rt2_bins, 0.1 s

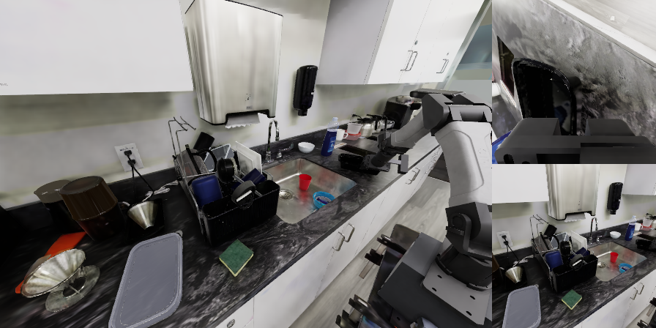R 373 -464 202, 31 -54 -78, -38 68 -63, 5. Camera 84 463 620, 75 -47 -47, -53 -84 -1

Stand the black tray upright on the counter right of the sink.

0 128 128 127 129 129 127 124
